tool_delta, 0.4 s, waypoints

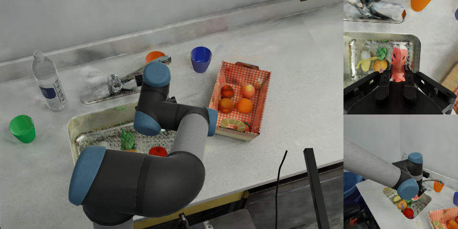R -53 1286 763, -4 99 14, 95 0 30, 28. Camera 1356, 0 86 51, 100 0 0

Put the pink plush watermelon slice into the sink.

R508487623500499501472
